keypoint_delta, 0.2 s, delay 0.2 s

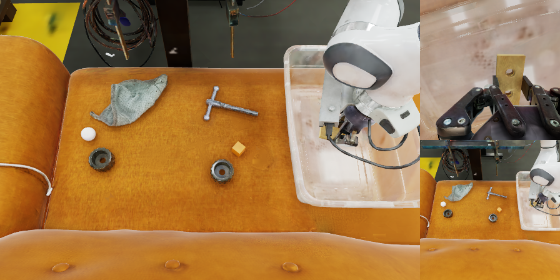R 337 630 326, 1 100 6, 27 -6 96, 39. Camera 657, 0 90 44, 100 0 0

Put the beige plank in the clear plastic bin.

R501500500497501480505500516
